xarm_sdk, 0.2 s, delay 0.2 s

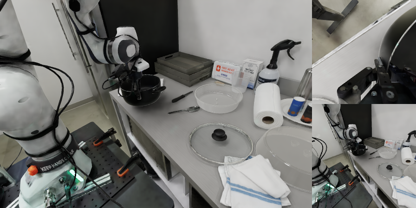R 428 137 127, -2 1 -100, 69 72 -1, 4. Camera 35 -474 540, 53 65 -55, 72 -69 -12
arm.set_servo_cartesian([427.9, 137.5, 126.9, -179.6, -1.0, 136.1])
arm.set_gripper_position(38)

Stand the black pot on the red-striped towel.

arm.set_servo_cartesian([438.0, 140.6, 138.2, -180.0, -0.2, 135.9])
arm.set_gripper_position(0)
